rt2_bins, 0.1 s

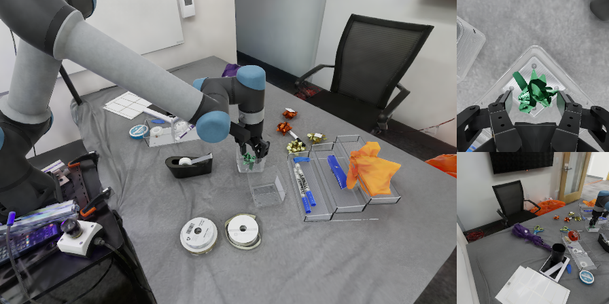R 648 -267 49, 0 0 -100, -16 99 0, 58. Camera 273 -731 613, 39 63 -67, 82 -57 -6

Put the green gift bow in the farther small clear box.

0 128 128 133 128 128 128 54
